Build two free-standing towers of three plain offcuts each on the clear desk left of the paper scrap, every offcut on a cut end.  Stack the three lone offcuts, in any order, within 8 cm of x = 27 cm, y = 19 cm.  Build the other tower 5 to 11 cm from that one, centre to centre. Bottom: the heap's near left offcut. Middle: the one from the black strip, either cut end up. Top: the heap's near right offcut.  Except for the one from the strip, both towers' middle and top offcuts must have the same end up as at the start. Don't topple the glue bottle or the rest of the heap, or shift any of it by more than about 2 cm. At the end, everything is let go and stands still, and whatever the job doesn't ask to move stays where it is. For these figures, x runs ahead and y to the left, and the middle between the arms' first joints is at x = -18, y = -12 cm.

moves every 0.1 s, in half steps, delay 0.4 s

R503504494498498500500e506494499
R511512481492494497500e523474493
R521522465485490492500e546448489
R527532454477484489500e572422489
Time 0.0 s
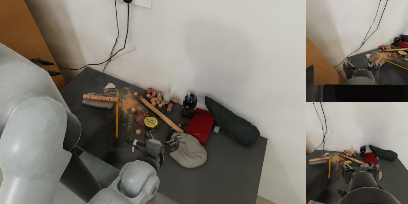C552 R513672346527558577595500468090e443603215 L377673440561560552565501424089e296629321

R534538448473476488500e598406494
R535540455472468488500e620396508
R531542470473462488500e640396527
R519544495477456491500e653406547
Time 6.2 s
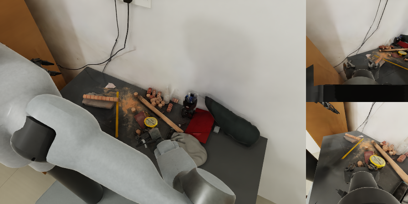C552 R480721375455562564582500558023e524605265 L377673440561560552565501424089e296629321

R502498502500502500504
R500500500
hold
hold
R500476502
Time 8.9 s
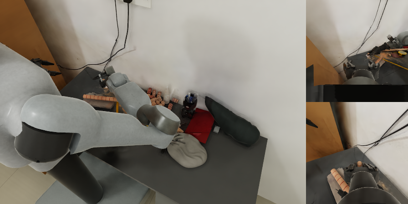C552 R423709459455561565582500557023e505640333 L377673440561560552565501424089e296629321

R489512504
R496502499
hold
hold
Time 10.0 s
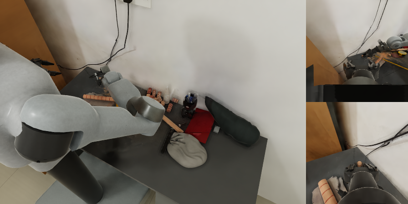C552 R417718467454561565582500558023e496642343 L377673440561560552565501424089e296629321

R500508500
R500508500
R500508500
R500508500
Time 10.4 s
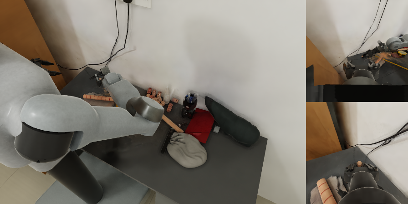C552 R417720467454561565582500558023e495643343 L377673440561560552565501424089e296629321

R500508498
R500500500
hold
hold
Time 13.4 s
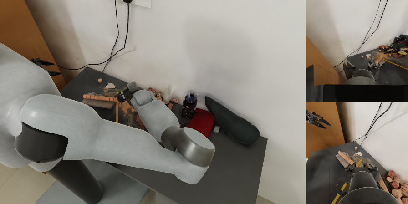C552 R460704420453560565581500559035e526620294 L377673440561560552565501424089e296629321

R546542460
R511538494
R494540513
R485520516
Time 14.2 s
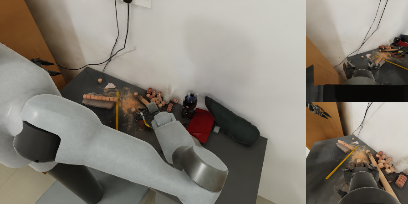C552 R477715404454562564582500558035e527614281 L377673440561560552565501424089e296629321

hold
R495508509
R489516517
R487516518
R488516514
R490514513
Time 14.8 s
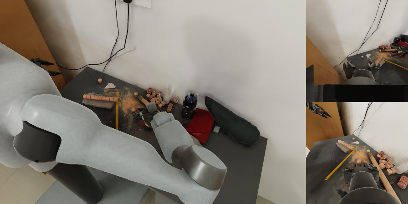C552 R477715404455562564582500558035e527615283 L377673440561560552565501424089e296629321

R490514513
R495510507
R498504502
R500502500500502500481
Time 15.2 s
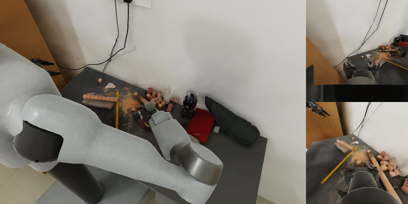C552 R474718408455561565582500558035e526618286 L377673440561560552565501424089e296629321

R500502500500502500481
R496500497500500500487
R498498500500500500494
R498500500500500500494
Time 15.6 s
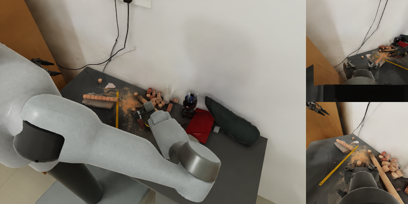C552 R474719409455561565582500557030e526619287 L377673440561560552565501424089e296629321

R500500500500500500494
R500500500500500500504
hold
hold
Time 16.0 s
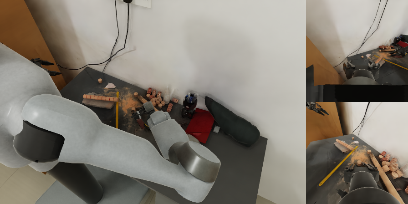C552 R474719409455561565582500557023e526619287 L377673440561560552565501424089e296629321

hold
R498476502
R497450504
R482436528
R465440547
R430442575
R411442592
R393450605
R389460609
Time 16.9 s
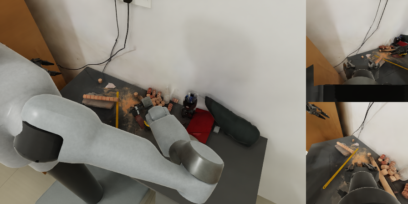C552 R470711412456563564582500557023e526618289 L377673440561560552565501424089e296629321

R387484608
R389500609
R389514605
R389518605
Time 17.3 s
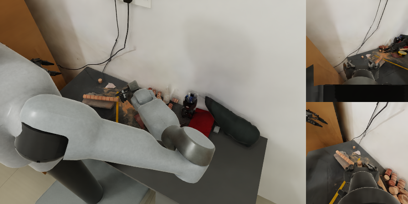C552 R453703430456563564583500556023e523625304 L377673440561560552565501424089e296629321

R399524594
R409526581
R432526563
R447524547
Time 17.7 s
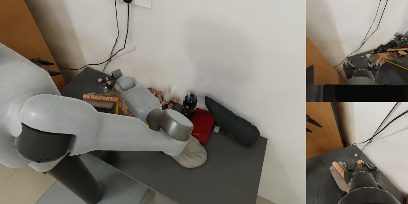C552 R433706451456562565582500557023e513635326 L377673440561560552565501424089e296629321

R472516524e477500531
R487504508e494494515
R501498504
R503498505
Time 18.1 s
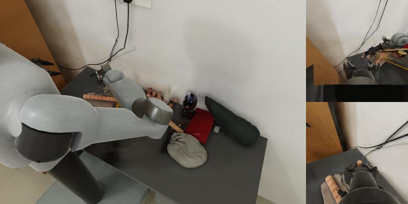C552 R419712464455561565582500557023e502639340 L377673440561560552565501424089e296629321

hold
hold
hold
R500504500
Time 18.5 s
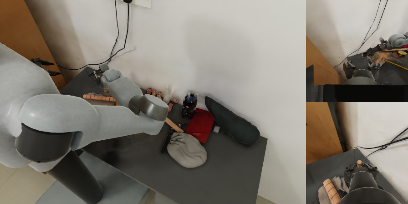C552 R418713465455562565582500557023e499639343 L377673440561560552565501424089e296629321

R502510500
R502510498
R500510498
R498510498
R498510498
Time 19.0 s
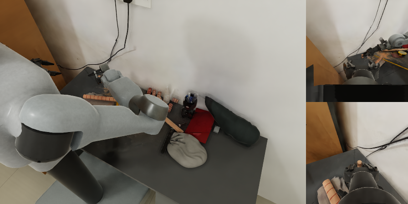C552 R418713465455561565582500557023e499639343 L377673440561560552565501424089e296629321

R498508498
R498506498
R499508496
R499506496
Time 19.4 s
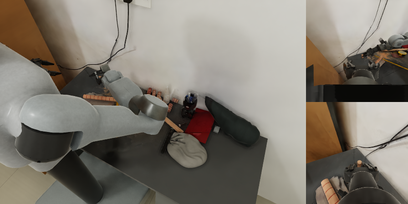C552 R418714466455561565582500557023e499640343 L377673440561560552565501424089e296629321

R499504496
R500500500
hold
hold
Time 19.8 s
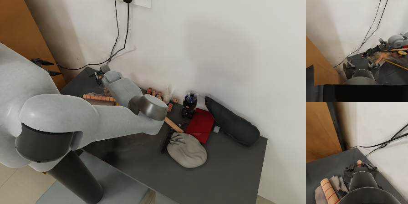C552 R418715466455561565582500557023e499640343 L377673440561560552565501424089e296629321

hold
hold
R502500500500500500514
R502500500500500500513
R502500500500500500509
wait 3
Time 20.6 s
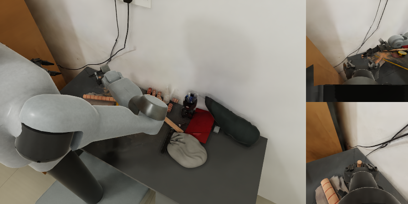C552 R418715465455561565582500557033e499640343 L377673440561560552565501424089e296629321

hold
R510482487
R518464474
R533454467
R544456464502498500500
R571468458500490500500
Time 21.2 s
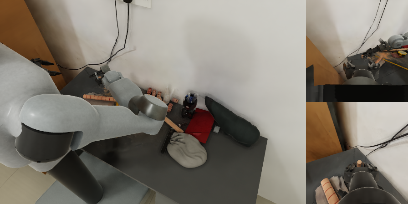C552 R419714464455562564582500558035e501639341 L377673440561560552565501424089e296629321

R590478453500484500500
R620488453501484496500
R627494446499482496500
R633500447500480498500
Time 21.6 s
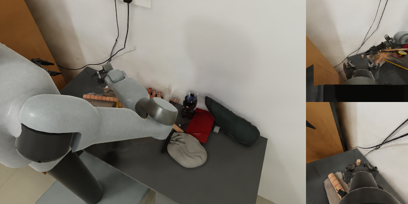C552 R425706457451561562579501561035e509634334 L377673440561560552565501424089e296629321

R637506450500480498500
R637516448499482496500
R633516449499482496500
R620522453499490496500
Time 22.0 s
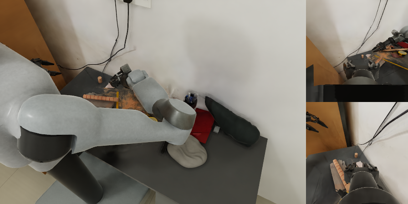C552 R447703446441560554568500573035e520624325 L377673440561560552565501424089e296629321

R611524460498498498500
R571532470
R547538485
R503540496
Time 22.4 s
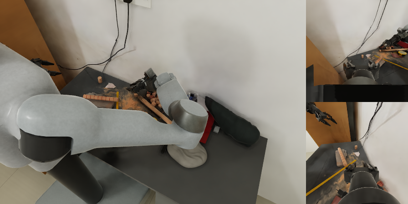C552 R472705436436561546558499581035e525618319 L377673440561560552565501424089e296629321

R480540509
R474524508
R486510502
R496504497
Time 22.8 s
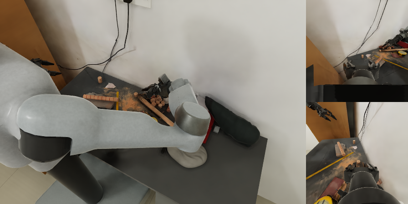C552 R484711432436562546558499581035e525618318 L377673440561560552565501424089e296629321

R496502497
R496502497
R496502497
R496502497
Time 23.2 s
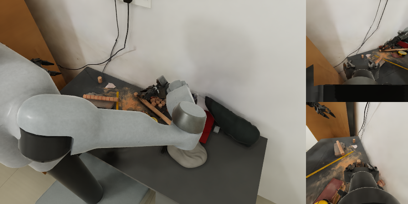C552 R481714434436562546558500581035e524620320 L377673440561560552565501424089e296629321

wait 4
R491508505
R482516511
R478518513
R480516511
R484514510
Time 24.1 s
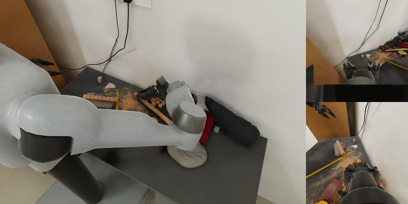C552 R480714434436562546558500581035e524621321 L377673440561560552565501424089e296629321

R486514510
R491508507
R495504503
R500502502500500500481
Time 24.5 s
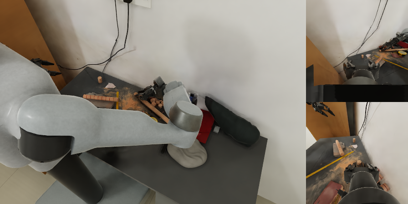C552 R476718436436562546558500581035e522622323 L377673440561560552565501424089e296629321

R500500502500500500481
R500500502500500500487
R500500500500500500494
R500500500500500500494
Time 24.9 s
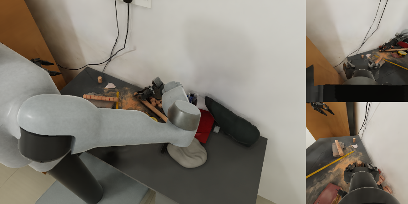C552 R475719437436562546558500582029e521623324 L377673440561560552565501424089e296629321

R500500500500500500494
R500500500500500500504
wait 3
R498476502
R496450501
R477434519502506500500
R457434532502512500500
R415436540502518500500
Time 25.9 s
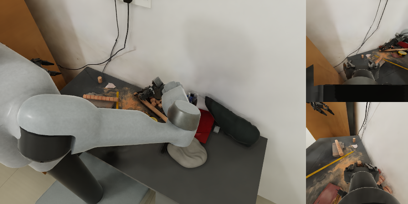C552 R475718436436562545558501582022e522622323 L377673440561560552565501424089e296629321

R393436551502522500500
R369452553504520503500
R360470558503518505500
R352492555501516504500
